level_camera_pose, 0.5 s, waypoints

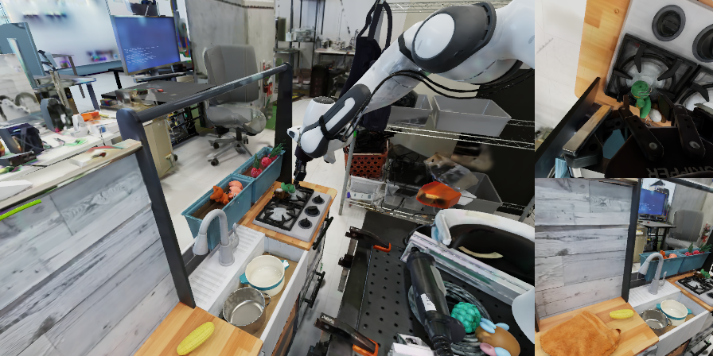R 118 545 905, -17 96 21, -10 19 -98, 49. Camera 644, 0 52 86, 100 0 0
R529636476483596521490519402049

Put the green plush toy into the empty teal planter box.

R527648479484596524490523403050
